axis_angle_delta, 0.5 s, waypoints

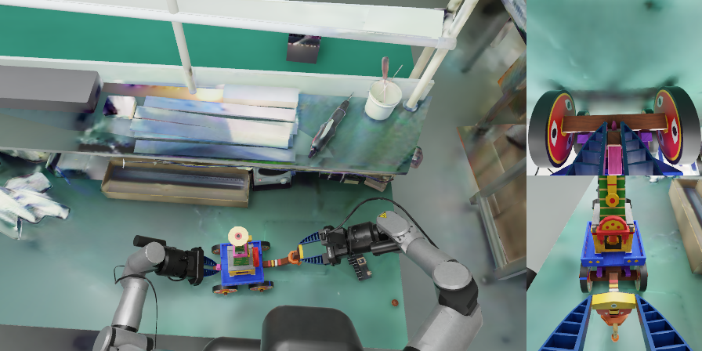R 375 -82 200, -12 85 -51, 99 14 0, 46. L 335 209 61, 10 -70 -71, 99 14 0, 14. Camera 57 56 1356, 45 1 -89, 6 -100 2

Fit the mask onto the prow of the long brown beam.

right position: -0.1 -0.1 -0.2; rotation: 0.04 0.04 -1.00 0.4; gripper: 5.9
left position: 0.0 0.0 0.0; rotation: 0.40 0.69 -0.60 0.1; gripper: 2.7
